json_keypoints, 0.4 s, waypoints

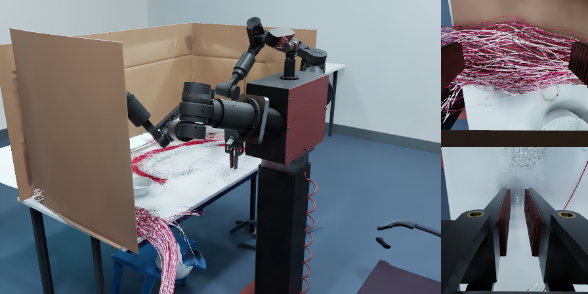R 314 -208 27, 1 0 -100, 100 9 1, 13. L 372 477 193, -1 3 -100, 100 2 -1, 86. Camera -817 1438 848, 56 -76 -34, -81 -59 0
{"right": {"points": [312.5, -208.6, 147.3, 297.0, -209.6, 27.1, 330.1, -206.7, 27.4]}, "left": {"points": [372.9, 473.4, 312.6, 424.5, 477.9, 192.2, 319.0, 475.6, 193.1]}}

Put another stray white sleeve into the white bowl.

{"right": {"points": [309.7, -209.7, 136.0, 293.9, -210.8, 15.8, 327.9, -207.9, 16.2]}, "left": {"points": [372.9, 473.6, 312.7, 424.6, 478.0, 192.3, 319.0, 475.7, 193.1]}}
